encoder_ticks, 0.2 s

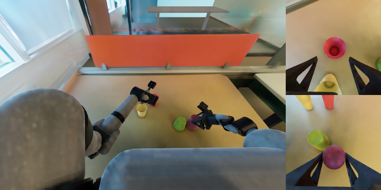R joints 32 61 17 -126 22 28 -40, 426 -275 87, 47 48 -74, 71 -70 -1, 60. L joints -13 10 -30 -91 12 51 -6, 592 -1 104, 54 -38 -76, -57 -82 0, 88. Torso joints 698. Base. Camera 64 61 683, 70 -1 -72, -1 -100 0
2414,2745,2243,612,2299,2367,1597,60,1902,2165,1706,1017,2182,2624,1977,88,698,0,0,2048

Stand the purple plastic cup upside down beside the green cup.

2410,2743,2224,625,2287,2355,1602,54,1886,2117,1706,1118,2147,2572,1959,90,698,0,0,2048
